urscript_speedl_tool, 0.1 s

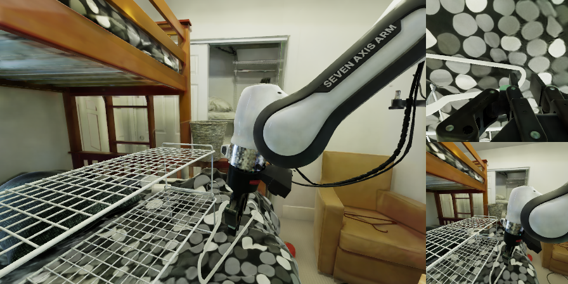R 56 292 383, -12 99 3, -43 -3 -90, 22. Camera 514, 0 18 98, 100 -1 0

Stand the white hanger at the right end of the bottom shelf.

speedl(in_tool([-0.065, 0.036, 0.115, -0.11, -0.08, 0.35]), a=5)
rq_move(132)
